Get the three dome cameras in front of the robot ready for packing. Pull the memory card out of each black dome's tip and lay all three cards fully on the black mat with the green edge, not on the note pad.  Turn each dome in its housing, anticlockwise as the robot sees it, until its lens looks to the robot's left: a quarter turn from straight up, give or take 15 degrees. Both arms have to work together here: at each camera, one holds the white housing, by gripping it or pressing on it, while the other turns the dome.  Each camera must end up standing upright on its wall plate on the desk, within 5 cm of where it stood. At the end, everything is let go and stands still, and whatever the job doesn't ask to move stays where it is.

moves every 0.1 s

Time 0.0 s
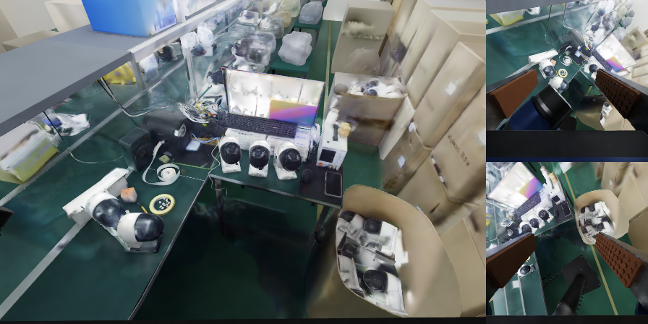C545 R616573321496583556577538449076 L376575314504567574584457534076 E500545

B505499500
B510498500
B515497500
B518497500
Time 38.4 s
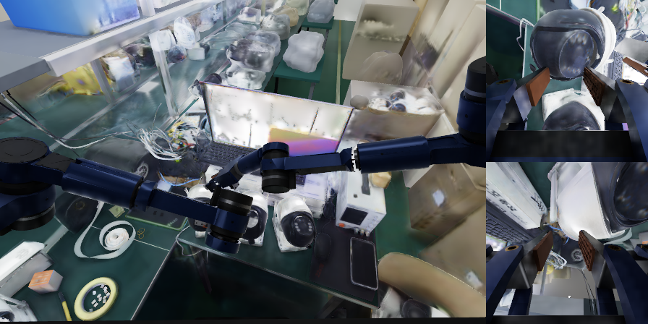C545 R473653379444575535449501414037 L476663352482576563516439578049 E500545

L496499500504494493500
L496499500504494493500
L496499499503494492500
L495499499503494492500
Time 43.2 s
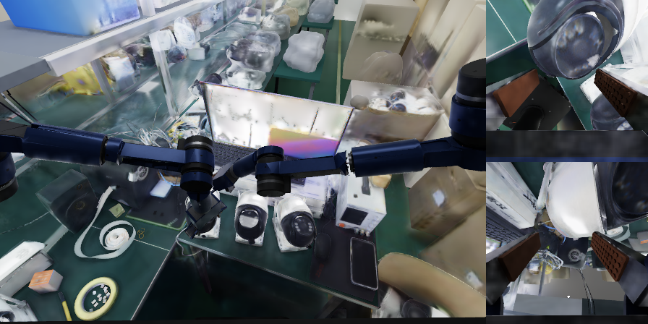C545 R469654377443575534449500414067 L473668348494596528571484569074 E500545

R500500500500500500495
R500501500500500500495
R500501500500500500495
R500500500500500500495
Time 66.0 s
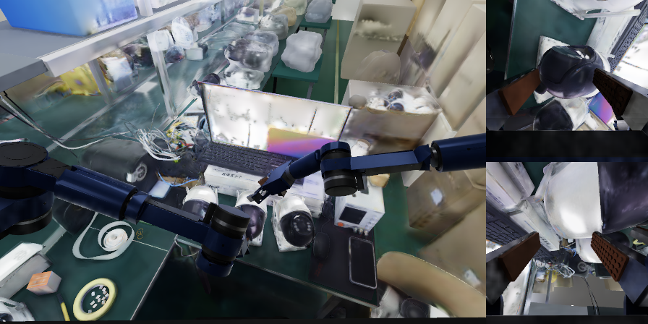C545 R510654371450581530449500414067 L503664345516575564483438577073 E500545

B500501508
B500500507
hold
hold
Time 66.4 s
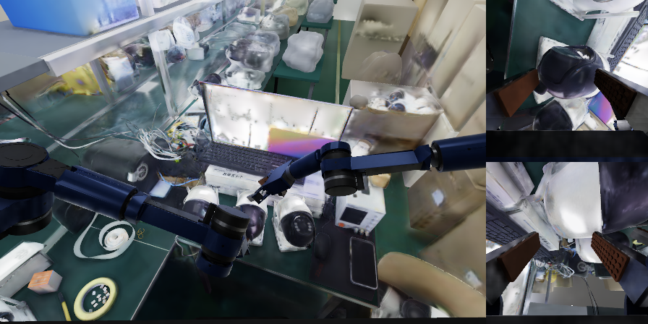C545 R510654371450581530449500414068 L503664345516575564483438577074 E500545

L497497497499499498500
L494495494497497497500
L492495495497496497500
L493495496498497496500
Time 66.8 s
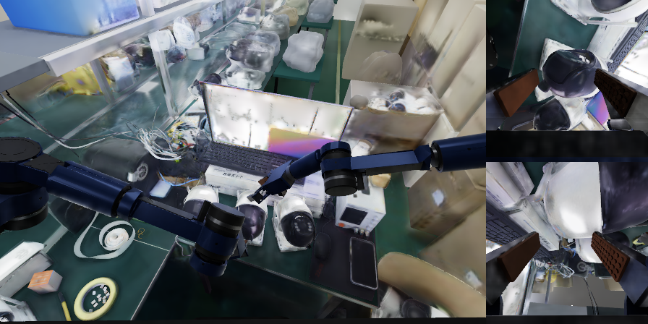C545 R510654371450581530449500414068 L500662342517577562478442578074 E500545

L494497496498497496500
L494498497497496497500
L497499499498498498500
hold
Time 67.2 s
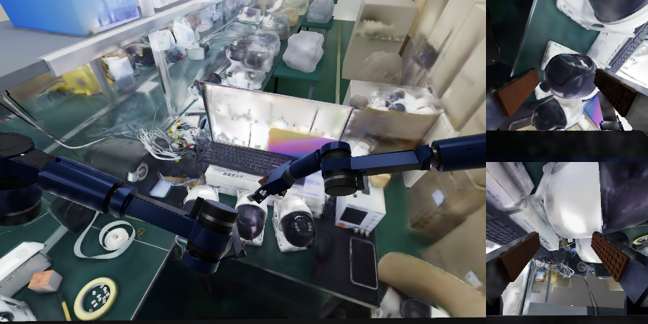C545 R510654371450581530449500414068 L499661341518578560472445579074 E500545

hold
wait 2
R500487500500499500514 L505499494498507507495
R500474500500498500507 L509497489497513514495
R497470503500492500506 L511494489497515516493
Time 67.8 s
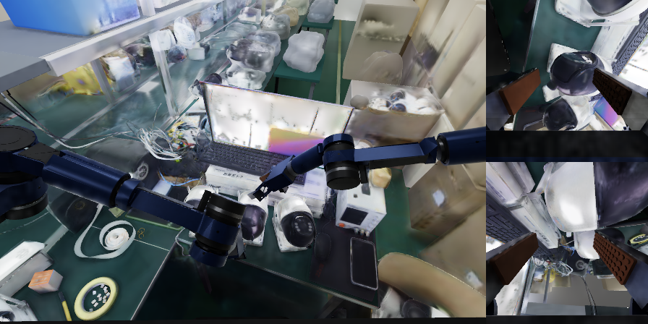C545 R511649370450582528453500412073 L501661338515582555491446583070 E500545

R495471504500486500500 L512494489496515516493
R494475505500487501500 L512494490496515515493
R494479505500488501500 L512495490497515515493
R495485504500490500500 L513497490497515516493
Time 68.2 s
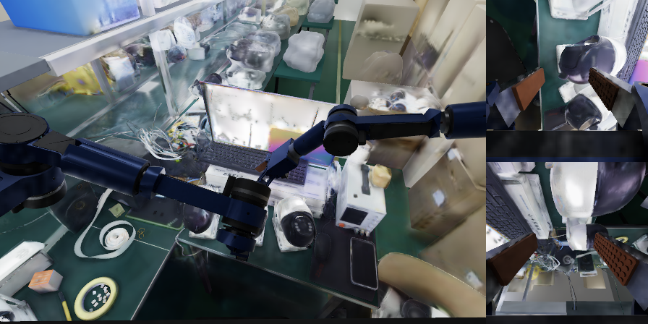C545 R509640372445582517471501404073 L505659334506588548523452585061 E500545

R495487504500493500500 L514498491496514516493
R497491502500495500500 L514500493496514516493
R498494501499497501500 L514501493496515516493
R499498500 L515503494496515516493
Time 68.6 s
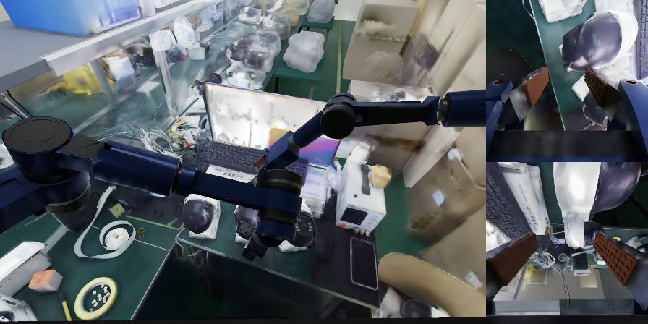C545 R508637373444582513478501402073 L511659331494591542552467579051 E500545

L516504495497515515493
L516505495497514515493
L515505496496513515493
L513505496497510511493
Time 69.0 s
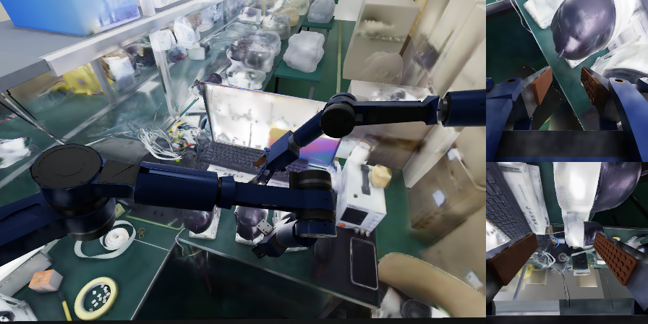C545 R508636373443581513479501402073 L517661330483590539573485567041 E500545

L510504497498508509493
L506503498499506506493
L504502497499503503493
L502501499499502502493
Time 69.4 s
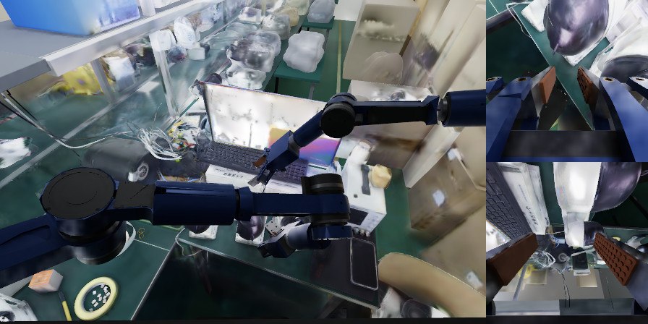C545 R508636373443581513479501402073 L519662330479589539579492561031 E500545

L501500500500501500493
L500500500500500500494
hold
hold
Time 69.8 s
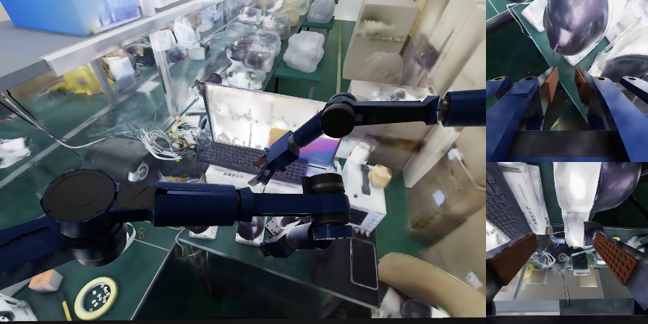C545 R508636373443581513479501402073 L519662330478589539579492561025 E500545

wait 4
B500499495
B500498489
B500496484
B499495483
B499494480
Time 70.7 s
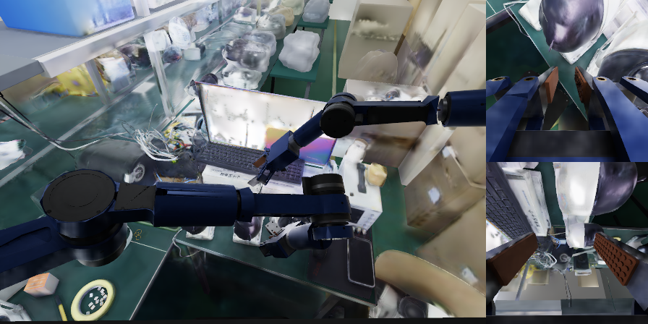C545 R508636373444581513478501402073 L520662330479589539579493560025 E500545

B499494480
B499494480
B499495480
B499495479
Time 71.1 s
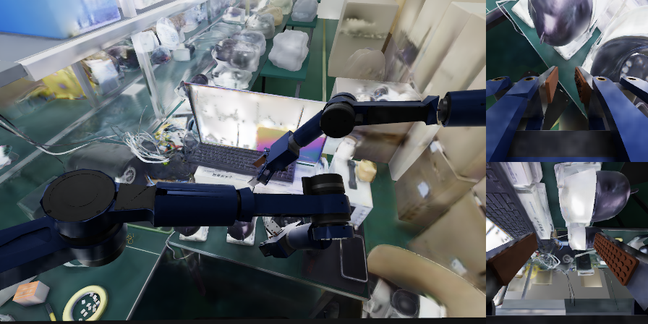C545 R508638372444581513478501402073 L519663329479589539579493560025 E500545

B499495479
B499494479
B499494479
B499494479
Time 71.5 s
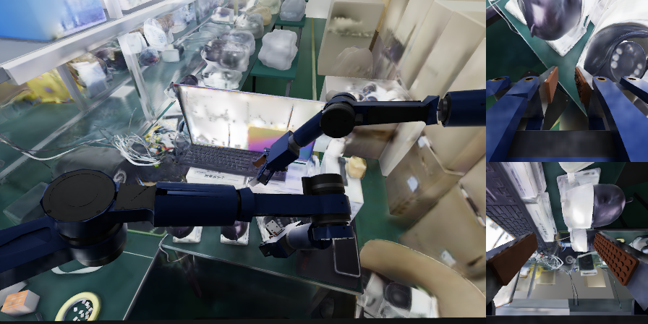C545 R508638372444581513478501402073 L519663329479589539579493560025 E500545

B499494480
B499494480
B499494480
B499494479
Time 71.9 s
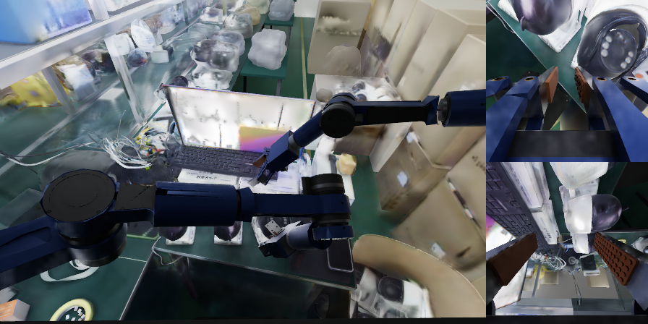C545 R503636370444581513478501402073 L515661327478589539579493561025 E500545

B499495479
B499495479
B499495479
B499494479
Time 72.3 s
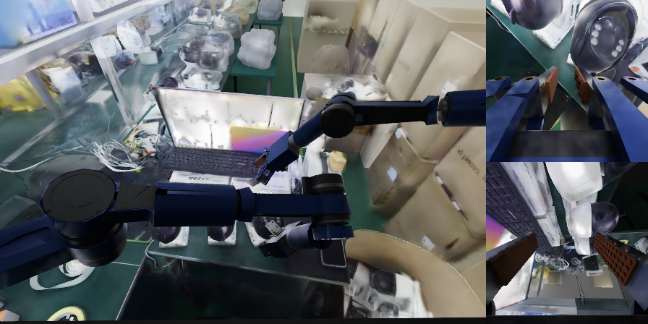C545 R507636373444581514477501403073 L518661330479589539580493560025 E500545

B499494479
B499494479
B499494479
B499494480
